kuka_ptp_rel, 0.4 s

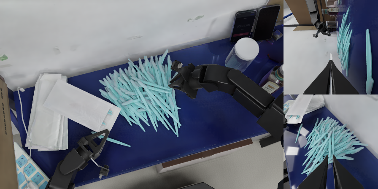R joints -55 36 68 -69 -69 29 41, 541 -125 102, 27 64 -72, 84 -52 -15, 12. L joints 23 -42 -56 81 -43 24 28, 435 137 88, 49 -87 0, 0 0 -100, 1. Camera 219 74 1221, 27 -7 -96, -25 -97 0

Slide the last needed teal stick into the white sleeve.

R: PTP_REL {A1 1.46, A2 -1.37, A3 -0.69, A4 5.03, A5 2.76, A6 4.05, A7 -4.09}
R: GRIP(12.1)
L: GRIP(0.0)
